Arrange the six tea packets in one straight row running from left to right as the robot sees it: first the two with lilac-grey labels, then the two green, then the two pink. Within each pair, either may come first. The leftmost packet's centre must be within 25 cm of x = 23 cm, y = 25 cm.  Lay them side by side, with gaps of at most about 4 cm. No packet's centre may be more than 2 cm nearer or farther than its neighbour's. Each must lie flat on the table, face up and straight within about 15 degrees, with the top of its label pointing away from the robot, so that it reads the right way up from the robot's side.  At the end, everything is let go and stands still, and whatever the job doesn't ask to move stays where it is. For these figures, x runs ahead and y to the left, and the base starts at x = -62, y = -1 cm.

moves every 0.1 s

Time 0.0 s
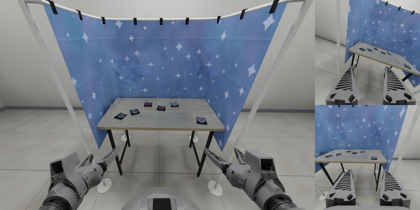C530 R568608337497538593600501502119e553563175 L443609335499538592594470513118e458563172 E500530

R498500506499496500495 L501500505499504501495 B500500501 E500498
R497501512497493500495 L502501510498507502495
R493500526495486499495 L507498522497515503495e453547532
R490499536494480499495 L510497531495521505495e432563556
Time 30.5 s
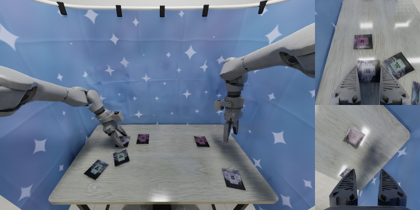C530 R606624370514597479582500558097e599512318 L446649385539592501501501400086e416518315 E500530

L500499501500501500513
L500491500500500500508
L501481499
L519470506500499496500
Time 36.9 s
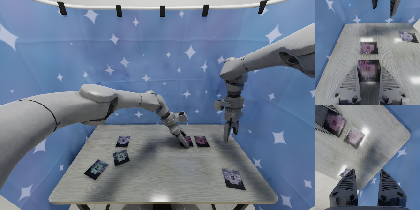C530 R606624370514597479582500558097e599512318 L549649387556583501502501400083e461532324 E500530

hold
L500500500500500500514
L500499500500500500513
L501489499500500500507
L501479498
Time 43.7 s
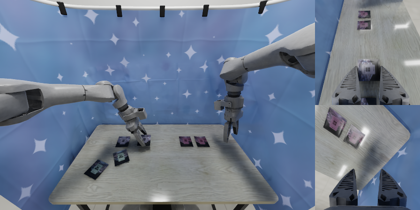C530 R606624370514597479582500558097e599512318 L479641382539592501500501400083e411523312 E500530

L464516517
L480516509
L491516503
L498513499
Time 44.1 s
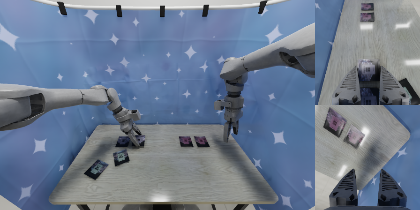C530 R606624370514597479582500558097e599512318 L471647385539592502501501400083e412526313 E500530

L499509500
L500505500
L500502500
hold
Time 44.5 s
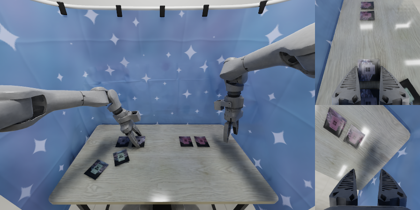C530 R606624370514597479582500558097e599512318 L471648385539592502501501400083e412527313 E500530

hold
L500501500500500500514
L500500500500500500513
R489501499501499501500 L500498500500500500507
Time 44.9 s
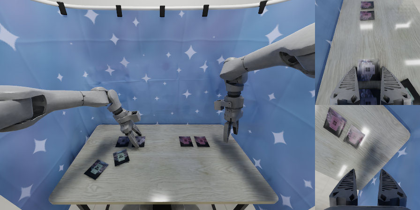C530 R605624370514597479581500558097e600512318 L471648385539592501501501400094e412527313 E500530

R478501497502498502500 L500495500
R458501492505497503500 L499489501
R443501489507495505500e509483491 L497484501500498500500
R439501484506494505500e507483492 L491479500500496502500
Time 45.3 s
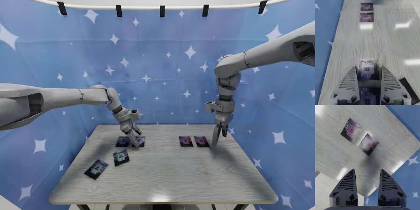C530 R589626366510598485579501562097e602509316 L471646384539592502501501400095e411526312 E500530

R436499491508494505500 L487475499500493504500
R433500490507494506500 L481475497499490505500
R434501489507493506500 L475477496499488507500
R432502489508493506500 L471480496499487508500
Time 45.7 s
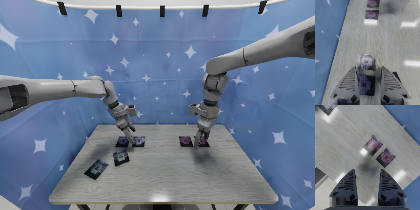C530 R558626360502600497572501569097e602505315 L462636382529596505515501401095e406518308 E500530

R431502489507493507500 L471481495499486508500
R430501490507493507500 L469483494498485508500
R431502489507494507500 L469485493498485508500
R430503487506494507500 L469486493497485509500
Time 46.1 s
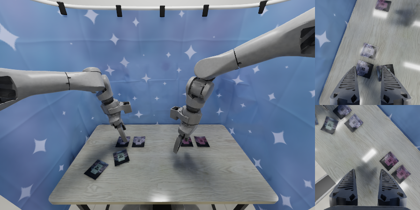C530 R533626356492599506567500574097e599503316 L451631380518598508532502405095e404514305 E500530

R430505486506493507500 L469487492496485509500
R430506485506493507500e481519515 L470488492496485508500
R430507484505493507500e479525515 L470490491496485508500
R433510481503494507500 L469491492495485508500
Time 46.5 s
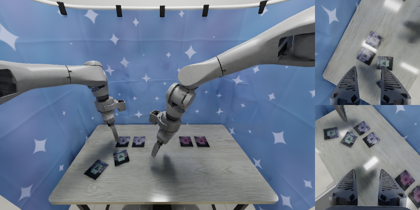C530 R504627352481597515559500581097e591508321 L438627376504600504551502414095e405510306 E500530

R431509482504494507500 L469491492494485508500
R430508483504494507500 L470491492494485507500
R429508482504493508500e468531511 L469491493495485507500
R429507485505493508500e468536509 L469492494495485507500
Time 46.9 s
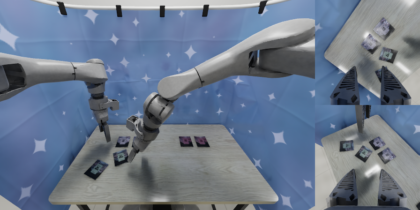C530 R472629345467592520551500586097e576518326 L423625370492599493569500428095e411507310 E500530

R432511482503494508500 L472492494494485506500
R430510483503494508500 L475491500496488506500
R429509484504494508500 L480494499496489504500
R432509484503494508500e461537497 L486497497496491503500
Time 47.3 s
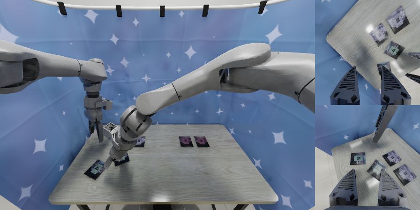C530 R444631340455586522543500590097e561529327 L412624368487598483580501440095e420503314 E500530

R436510484503494507500e464539493 L488500498497493502500
R457515487501496504500 L492502498498496501500e516498506
R471512489500497503500 L496504499e514496504
R485506495 L502497506
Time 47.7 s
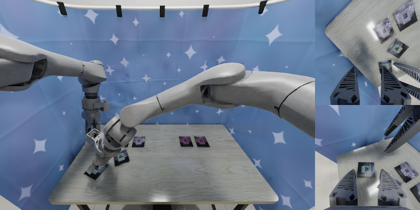C530 R428635336449583522539500592097e551538325 L409625366486597479583501444095e425503317 E500530

R495503497 L503497504
R499502499 L503499501
R499501499 L502499501
L502499500
L503499500
L502499500
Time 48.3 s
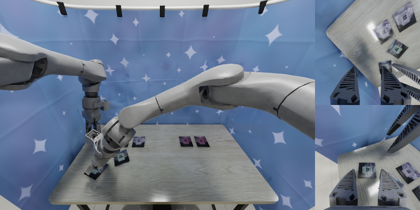C530 R427635336448583521538501592097e551539324 L409625367486597480583501444095e426503317 E500530

hold
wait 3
R497509500
R493517501
R490522501
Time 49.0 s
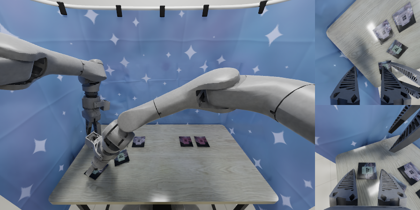C530 R425640336448583521538500592097e549542323 L409625367486597480583501444095e426503317 E500530

R489524502
R491519501
R493513500e494518493
R496508500e497516495
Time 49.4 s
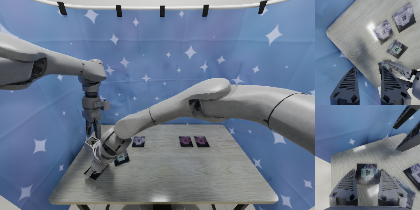C530 R422646338448583521538500593097e545547321 L409625367486597480583501444095e426503317 E500530

R499508498
R500503501500500500495
R499501500500500500495
R500500499500500500495
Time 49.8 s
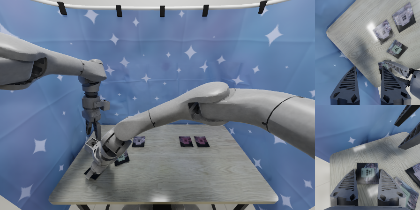C530 R422648337448583521538501592092e545550320 L409625367486597480583501444095e426503317 E500530

R500500499500500500495
R501500500500500500495
R501500501500500499495
R501500501500500499495
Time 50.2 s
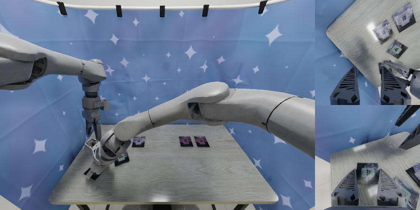C530 R421648337448583521538501593086e545550320 L409625367486597480583501444095e426503317 E500530

R501500501500500500495
R501500501500501500495
R501500501500501500508
hold
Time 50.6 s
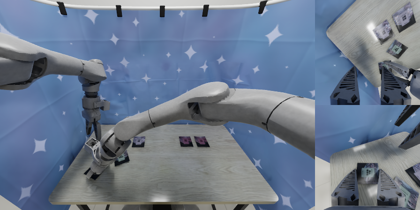C530 R422648337448583521538501592085e545549320 L409625367486597480583501444095e426503317 E500530

hold
R503491502
R506482504500499500500
R524475517500496500500
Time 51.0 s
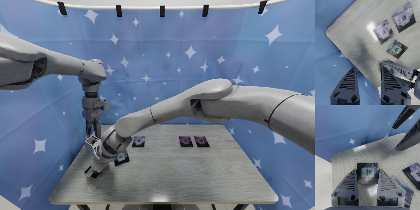C530 R424644338448583520537501593085e548547322 L409625367486597480583501444095e426503317 E500530

R541474527500493500500
R553477539501492500500e552481512
R558484541501492500500e554486506
R561491540500493500500
